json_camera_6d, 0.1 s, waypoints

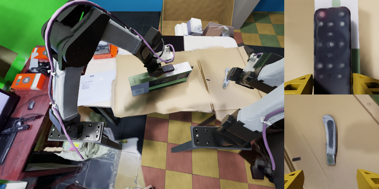R 481 -89 669, 32 -20 93, 88 41 -22, 56. L 85 -128 695, 49 25 84, 28 86 -42, 39. Camera 742, -3 -43 -90
{"right": {"position": [0.481, -0.089, 0.669], "rotation": [0.337, -0.889, -0.311, 0.885, 0.412, -0.218], "gripper": 0.056}, "left": {"position": [0.085, -0.128, 0.695], "rotation": [0.825, -0.439, -0.356, 0.280, 0.864, -0.418], "gripper": 0.039}}

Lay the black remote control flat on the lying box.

{"right": {"position": [0.480, -0.088, 0.669], "rotation": [0.331, -0.891, -0.310, 0.887, 0.406, -0.220], "gripper": 0.056}, "left": {"position": [0.086, -0.118, 0.701], "rotation": [0.825, -0.446, -0.348, 0.288, 0.861, -0.419], "gripper": 0.020}}
